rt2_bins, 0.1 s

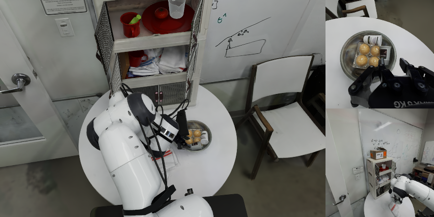R 511 -167 133, -2 -62 -79, -100 -1 3, 45. Camera -118 18 1389, 56 -5 -83, -9 -100 0

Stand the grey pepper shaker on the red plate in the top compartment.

0 127 126 127 126 128 127 125
